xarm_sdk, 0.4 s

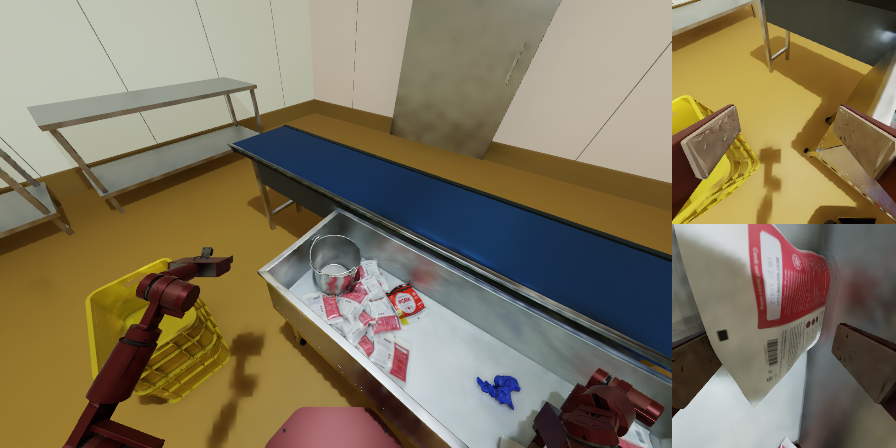R 121 -547 60, -53 45 -72, -56 46 70, 74. L 600 409 321, 76 1 -64, 1 -100 -1, 74. Base. Camera 129 0 932, 73 0 -68, 0 -100 0
right.set_servo_cartesian([120.8, -546.5, 59.9, 136.0, 0.5, -129.8])
right.set_gripper_position(850)
left.set_servo_cartesian([600.2, 409.1, 321.4, -179.5, -49.9, 0.4])
left.set_gripper_position(850)
base.move(0.0, 0.0, 0.0)

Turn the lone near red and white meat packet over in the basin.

right.set_servo_cartesian([116.0, -545.0, 78.8, 134.0, 0.3, -129.9])
left.set_servo_cartesian([600.2, 409.2, 321.4, -179.5, -49.9, 0.4])
